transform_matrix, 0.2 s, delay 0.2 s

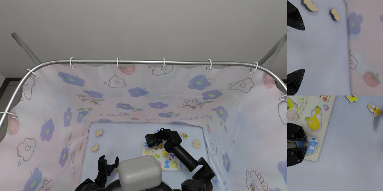R 349 -55 28, -12 46 -88, 97 26 0, 11. L 251 230 88, 76 -8 -64, -10 -99 0, 88. Camera 77 -24 1343, 49 1 -87, 1 -100 0
right matrix: -0.232 0.965 -0.122 0.349 0.848 0.262 0.461 -0.055 0.476 0.004 -0.879 0.028; gripper: 0.011
left matrix: 0.636 -0.104 0.764 0.251 -0.064 -0.995 -0.083 0.230 0.769 0.004 -0.639 0.088; gripper: 0.088

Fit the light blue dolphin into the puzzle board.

right matrix: -0.232 0.965 -0.126 0.351 0.849 0.264 0.457 -0.055 0.474 -0.001 -0.880 0.026; gripper: 0.000
left matrix: 0.636 -0.104 0.764 0.251 -0.064 -0.995 -0.082 0.230 0.769 0.004 -0.640 0.088
